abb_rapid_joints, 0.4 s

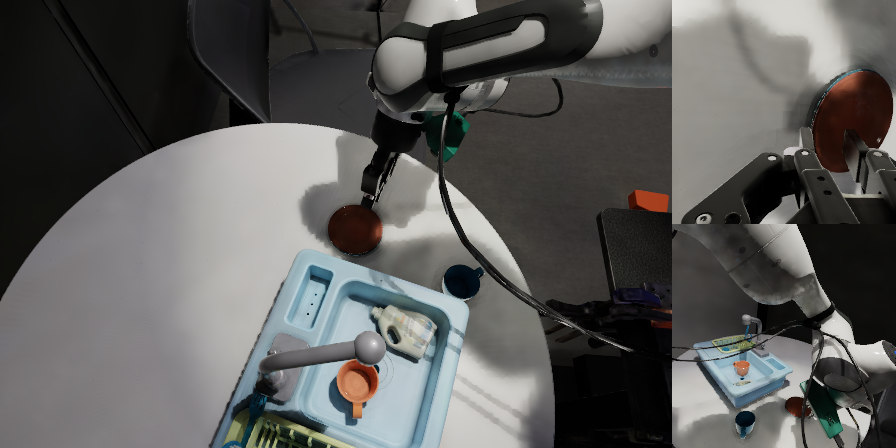R joints -22 48 -11 -89 45 124 -36, 625 -268 42, 19 43 -88, 35 81 47, 24. Camera 652 127 721, 4 -45 -89, -100 -10 0
MoveAbsJ [-22.3,48.4,-11.0,-88.8,45.5,123.9,-36.0], vmax, fine, tool0;
g_MoveTo 24.0;

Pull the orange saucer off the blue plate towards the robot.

MoveAbsJ [-22.6,51.4,-10.4,-86.6,45.9,124.7,-36.4], vmax, fine, tool0;
g_MoveTo 23.6;
